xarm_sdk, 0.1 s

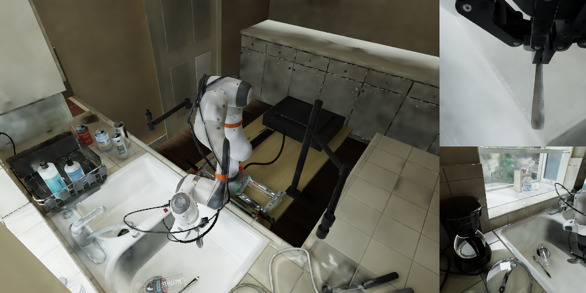R 346 122 -34, -28 -12 -95, 81 -57 -17, 7. Camera 741 616 1001, -56 -51 -66, -67 74 0
arm.set_servo_cartesian([346.2, 122.4, -33.7, -170.0, 15.1, 57.5])
arm.set_gripper_position(64)

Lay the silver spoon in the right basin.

arm.set_servo_cartesian([347.0, 87.5, -6.1, -172.4, 13.8, 50.1])
arm.set_gripper_position(1)
